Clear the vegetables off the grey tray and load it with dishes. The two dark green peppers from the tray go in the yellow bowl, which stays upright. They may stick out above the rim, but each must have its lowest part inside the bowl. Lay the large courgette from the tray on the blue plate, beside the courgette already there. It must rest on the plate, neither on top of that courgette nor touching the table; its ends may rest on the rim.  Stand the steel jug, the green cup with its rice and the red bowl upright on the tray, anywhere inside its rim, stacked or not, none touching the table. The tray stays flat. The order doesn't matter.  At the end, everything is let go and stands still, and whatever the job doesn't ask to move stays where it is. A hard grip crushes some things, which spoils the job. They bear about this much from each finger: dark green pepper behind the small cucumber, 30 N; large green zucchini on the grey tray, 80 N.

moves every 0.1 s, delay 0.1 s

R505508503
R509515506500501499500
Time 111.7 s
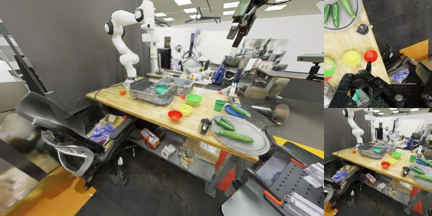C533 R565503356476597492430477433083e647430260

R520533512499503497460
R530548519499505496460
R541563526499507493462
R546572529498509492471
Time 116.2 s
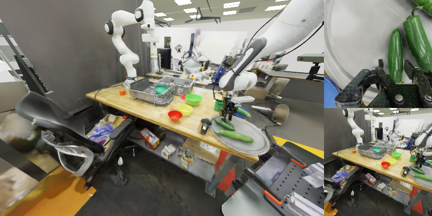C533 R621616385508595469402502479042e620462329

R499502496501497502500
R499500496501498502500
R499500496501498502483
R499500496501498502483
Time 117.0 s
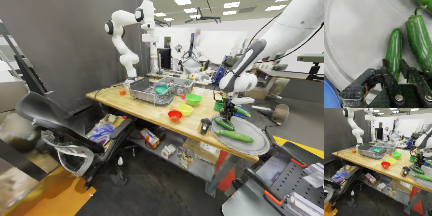C533 R621617385508595470403500477026e620463329

R500498497
R500498497
R500498498
hold
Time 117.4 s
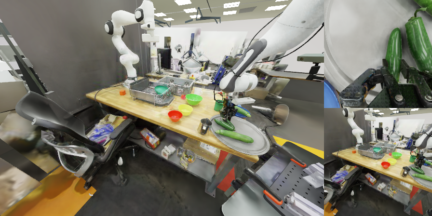C533 R621617384507595470403500477026e620462329

hold
R500499502
R500499502
R500499502
R500499502
R500499502
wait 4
R503491501
R506483501
R507463503501500500500
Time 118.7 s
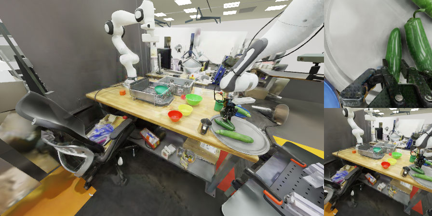C533 R621616385507595470403500477026e621461328

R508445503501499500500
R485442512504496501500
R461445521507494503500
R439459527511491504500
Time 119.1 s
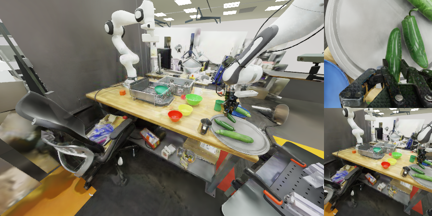C533 R620604390506597475403500475025e622455323

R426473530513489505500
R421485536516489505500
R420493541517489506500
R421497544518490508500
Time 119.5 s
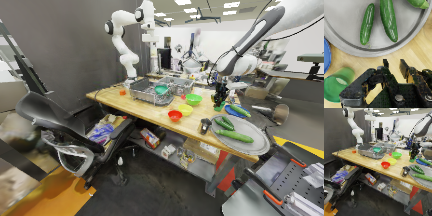C533 R598593399501600491407498464025e619451318

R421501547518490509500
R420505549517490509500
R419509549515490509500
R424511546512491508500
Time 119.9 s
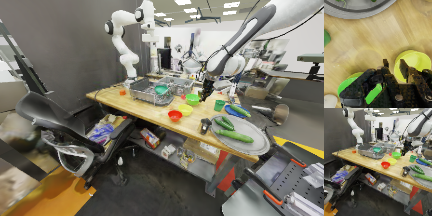C533 R574589411492599510412497453025e614453318

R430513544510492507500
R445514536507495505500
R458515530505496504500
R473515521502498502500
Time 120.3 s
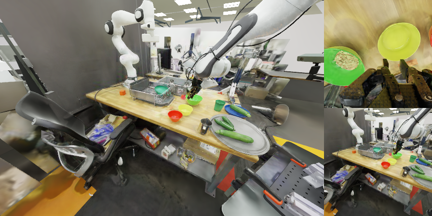C533 R555588421484597519416496446025e609460322

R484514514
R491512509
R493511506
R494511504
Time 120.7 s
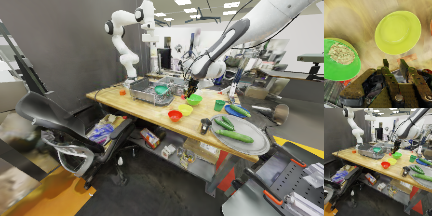C533 R551589424482596520416496446025e608463324

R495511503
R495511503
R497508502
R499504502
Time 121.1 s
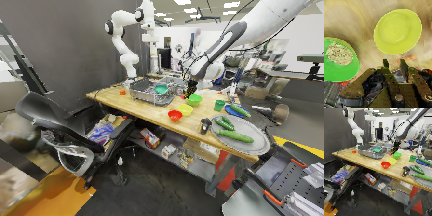C533 R550591425482596520416496445025e607465325

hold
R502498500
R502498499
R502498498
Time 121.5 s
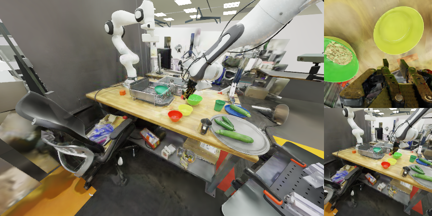C533 R549592426482596520416496445025e606466326

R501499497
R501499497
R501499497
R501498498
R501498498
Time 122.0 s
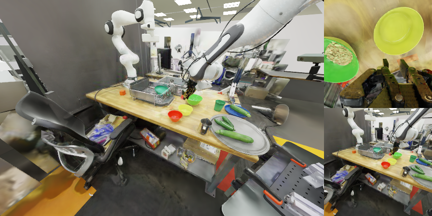C533 R550592425482596520416496445025e606466326

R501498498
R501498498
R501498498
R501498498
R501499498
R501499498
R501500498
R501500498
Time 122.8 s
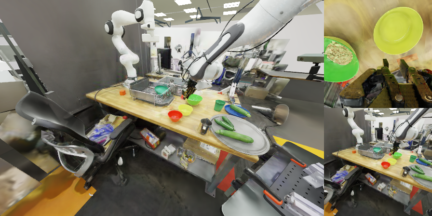C533 R550592425482596520416496445025e606466326

R501501498
R509501495
R516501492499501499500
R533501485497504497525
R548500480495506496525
R564500472490511494523
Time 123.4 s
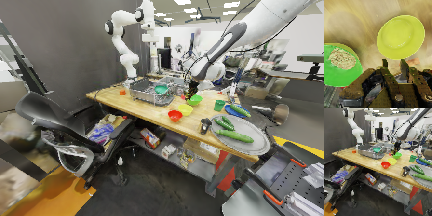C533 R555593423485597518415497447031e607464325

R573499466486514492514
R578498462483517491506
R578498461482519491500
R577499461481521492500
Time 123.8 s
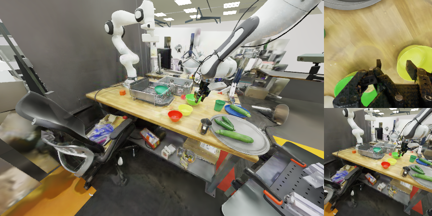C533 R577594414495600505409498458050e611458322

R576500462480521492500
R576501464481520493500
R575501467482519494500
R567501472486516496500
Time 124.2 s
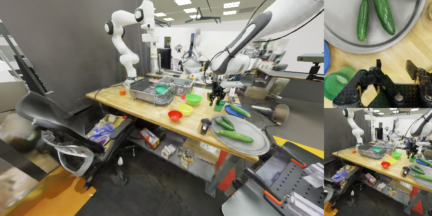C533 R602594401503598483403499477050e617454321

R558501475489514497500
R542501482493510498500
R529500488495507499500
R514500495498504500500
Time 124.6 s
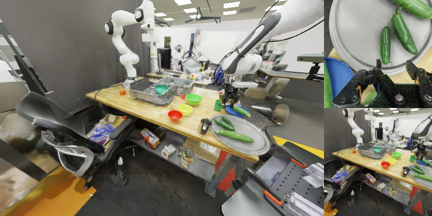C533 R620595393503595470401500490050e622453321

R505499500
R501499503
R500499504
R500499505
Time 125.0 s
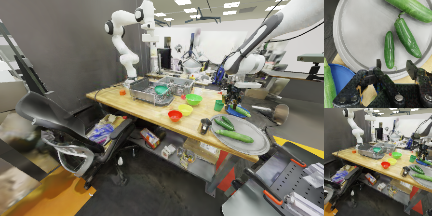C533 R623595392502595468400500492050e623453321

R500499505
R500500505
R500500504
R500501504
R500501504
R500501504
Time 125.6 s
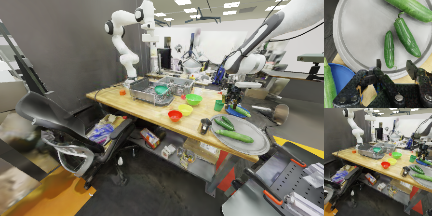C533 R623594392502595468400499493050e624453321

R500501504
R500501504
R501501503
R501502502
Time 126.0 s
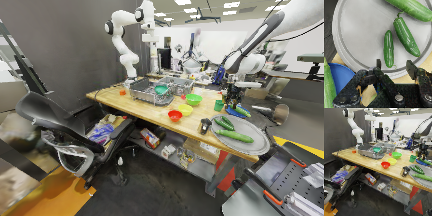C533 R622594392501595469400499493050e624453321

R501502502
R501502501
R501502501
R501502501
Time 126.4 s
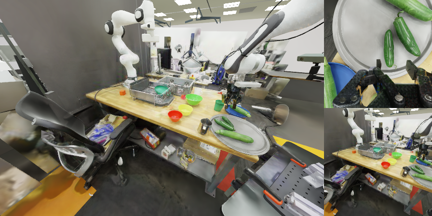C533 R622594392502595469400499493050e624453321

R501502501
R501502500
R501502500
R501502500
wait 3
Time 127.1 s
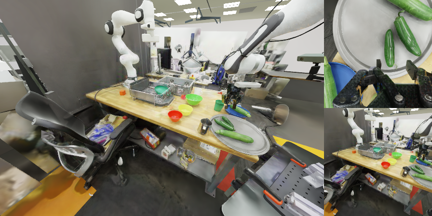C533 R623595393502595469400500493050e624453322

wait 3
R500507498
R499514495
R499529490500501500500
R498542485
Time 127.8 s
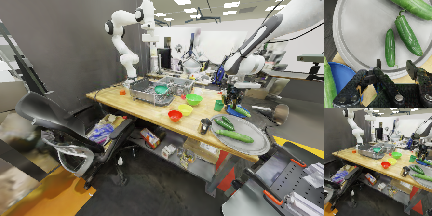C533 R623597393503595469400500492050e623454323

R497547481
R497547480
R497539483
R497531486
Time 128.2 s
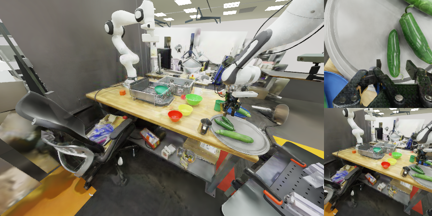C533 R623610389504595469400502492050e621459327

R497521489
R497514491
R497507493
R497502494
